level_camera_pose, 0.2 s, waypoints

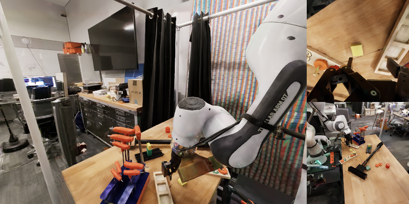R 91 413 420, -2 97 26, -94 7 -32, 66. Camera 474, -1 24 97, 100 2 0
R523603355498597526406507468066

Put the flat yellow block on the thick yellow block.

R526604357498599514409504459066
